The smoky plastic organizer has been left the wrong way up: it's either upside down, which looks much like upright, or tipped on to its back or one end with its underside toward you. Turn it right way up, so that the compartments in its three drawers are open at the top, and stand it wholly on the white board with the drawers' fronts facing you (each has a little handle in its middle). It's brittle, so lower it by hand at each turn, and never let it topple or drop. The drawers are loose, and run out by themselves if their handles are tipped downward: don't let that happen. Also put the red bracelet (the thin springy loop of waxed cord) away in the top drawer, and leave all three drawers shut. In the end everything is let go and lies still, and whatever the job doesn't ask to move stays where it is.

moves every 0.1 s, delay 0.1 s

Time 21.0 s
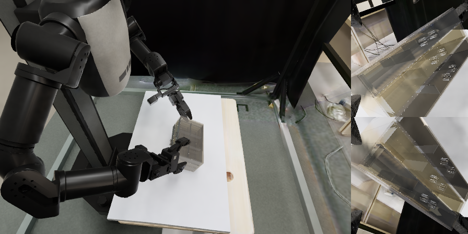C548 R517694373562552558519418554093e411614306 L520695413552552432489583555093e434625516

R491504511503499500500 L491502492497502500500
R492505511503499501500 L492503492497502500500
R494504510503499501500 L493503491498502501500
R496502509 L495500491
R497501509 L496499491498502500500
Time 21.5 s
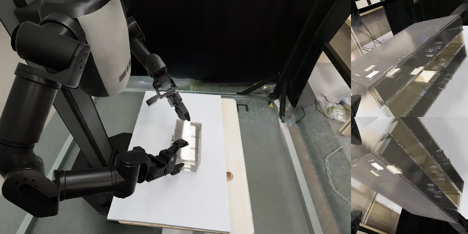C548 R515698373562552558520417553093e410614307 L519698413551552432489583555093e434625515

R497500508 L496498492498502500500
R498499508 L496498492497502500500
R498499507 L497498493497501500500
R498499507 L497498494
R499499507 L498498494
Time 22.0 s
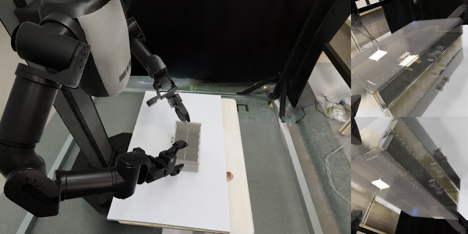C548 R515699373562552559520417552093e411615308 L519699413551552431490583555093e434626515

R499500506 L498500495
R498500504 L498500496
R497500503 L498500498
R498500500 L499499501
R498499497 L499498504
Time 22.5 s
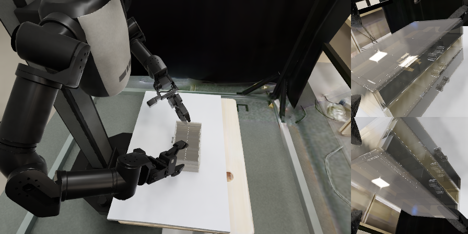C548 R516699373562551559519416552093e411615307 L519699413551551430490584554093e435625515

R498491492 L501491509
R499484487 L503483513
R501473487 L503472512
R500466491 L502466509
R500477495 L502477505
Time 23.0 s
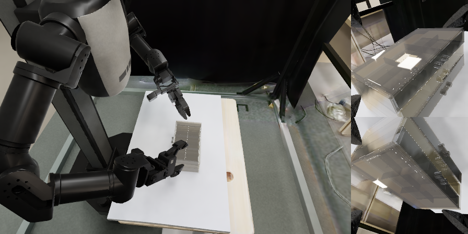C548 R515691369562551560519416551093e410610303 L519692417550551430489584553093e434622520

R500492498 L502492503
hold
hold
hold
hold
hold
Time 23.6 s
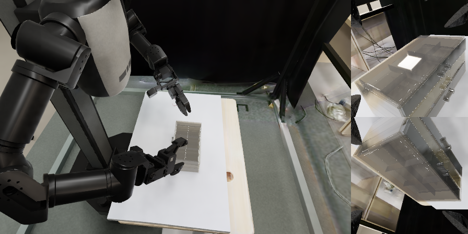C548 R515688368562551560519416551093e409607301 L519688418550551430490584553093e435619523

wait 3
L499502500501501501500e503499501
L497509501505502504500e513496505
L492520506511504509500e526492509
L488529517516505512500e535486513
L485535534521505515500e540479516
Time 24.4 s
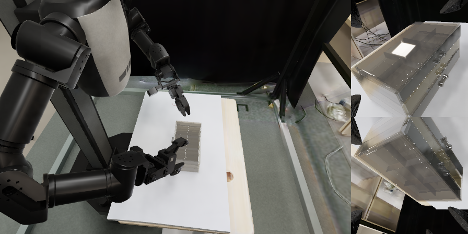C548 R515687368562551560519416551093e409607301 L517694421542563435483576563093e441617525

L482539556526504517500e540472518
L481536577530501518500e536467519
L480529593532498518500e530464518
L479518597530497517500e523464517
L480507591526496515500e515468514
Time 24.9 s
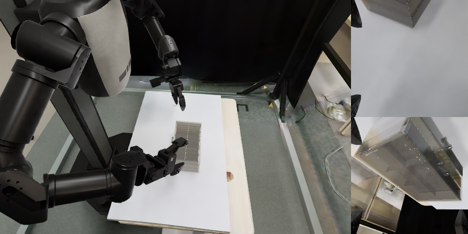C548 R515687368562551560519416551093e409607301 L506711457514596475465528589093e458603534

L484500574520495512500e508475511
L490498545512496507500e504485506
L497499518505499502500e502494502
L499501504
hold
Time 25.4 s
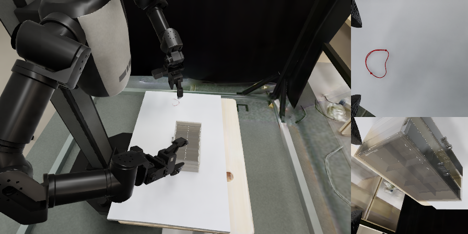C548 R515687368562551560519416551093e409607301 L501712482500600500458500591093e462593538

hold
hold
R498499502503504501500 L500501501500502500500
R496498504506508503500 L500502501500503500500
R492497508510511505500 L499503502500504500492
R491495509512513505500 L499504502500505500492
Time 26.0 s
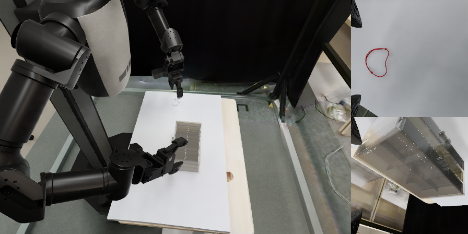C548 R514687369565549558525414544093e406607303 L501712483500600500460500592092e462593538

R490496510512513505500 L499504502500506500488
R490498511512513506500 L500503501500506500492
R491498510512514506500 L500503501500506500490
R491498510512514505500 L500504502499506500493
R490500510512514505500 L499504502500505501490
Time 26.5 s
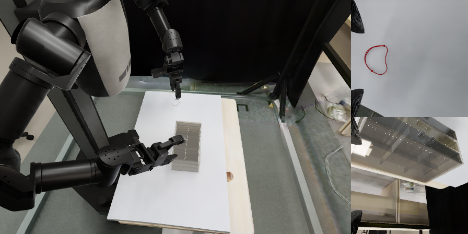C548 R510685373575544550542411514093e394610311 L500714484501600500471500596077e462593538

R491500510512514506500 L500504503500505500493
R491500511513514506500 L500503501500506500491
R491501511513513505500 L499504503500506501493
R490503511513513505500 L500504502500506500491
R491504511512514506500 L500504502500505500493
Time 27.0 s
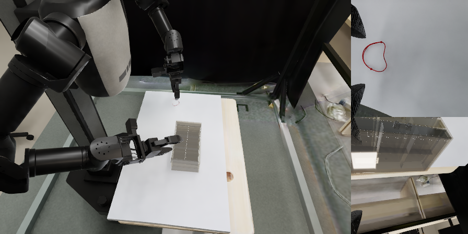C548 R506685377582541539550415483093e385612323 L501716486501600500480500598065e463594537

R491504512512514506500 L498503501500506500490
R491503512513514506500 L500503502500506500493
R491504511513514505500 L499504502500506501490
R492505512513514505500 L500504502500505500493
R492507511512514506500 L500504501500505500491
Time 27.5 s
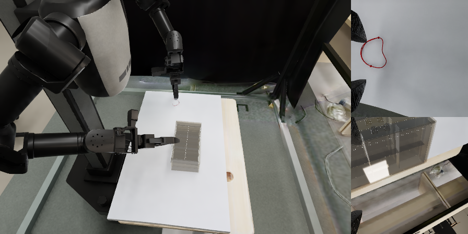C548 R503687381586543527551426456093e378614335 L500717487500600500489500599053e464594537

R491507511512514506500 L498504502500506500493
R492506511513514505500 L499503502500506500490
R492507511513514505500e497501515 L499503502500506501493
R492509510512513506500e499501510 L500504502500506500491
R493507514512512505500 L500504502500505500493
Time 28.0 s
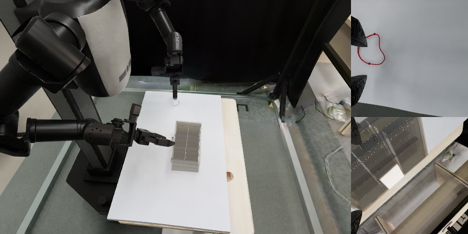C548 R499691384587547514542444429093e374614348 L500719488501600500499500600041e465594536

R495506512512514504500 L498504502500505501490
R491510512512514506500e501502512 L500503502500506500493
R491511511512513506500e503503504 L500504502500506500491
R495506512511511504500 L498504501500505501494
R497504508507508503500 L499503500500503500500
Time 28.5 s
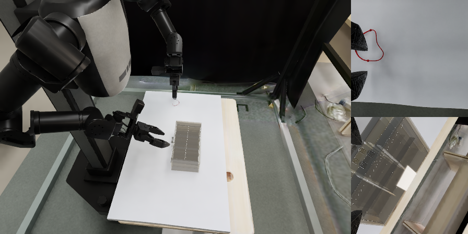C548 R495696389585553504527464411093e373615354 L500721489500600500508500600028e466595535

R496505507506508503500e504504499 L500504500
R495507507508509503500e506506495 L499507500
R497505510508507503500 L498508500
R498503506504504502500 L498505499
R498503505504505501500e506505493 L499504499
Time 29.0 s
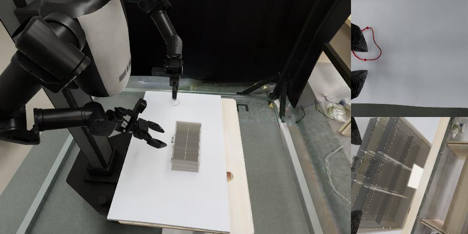C548 R493698391582558499516477404093e374616356 L500723489501600500510500599026e466596535

R497505505505506502500e507506490 L500504499
R498505508505505502500 L499505500
R498503507505505502500 L499504500
R498502505504504502500e506505492 L498503500
R498503503504504502500e508506486 L499502499500501501493
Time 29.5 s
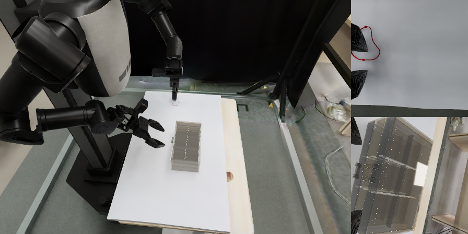C548 R491701393579561496506485401093e376617356 L500725489501600500510500599026e467597534

R501501505503503500500 L499502499500501501493
R500501506503504500500 L500502499500500500494
R498503505504504502500e506505494
R498503505504504502500e508505490
R500501504503503501500
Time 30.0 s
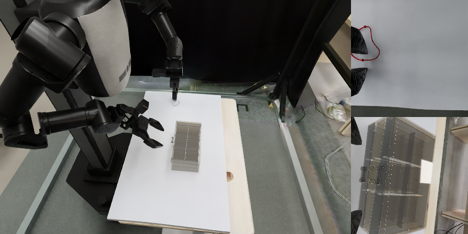C548 R490702394577564493499491400093e379619353 L500725489501600500510500599019e467598534

R499502505504503501500 L499501500
R498503504504504501500e505504496 L499501500500501500482
R498503503503504501500e507505493 L499501500500501500482
R499502505503503501500 L498501501500500501489
R499502505503503501500 L498501501
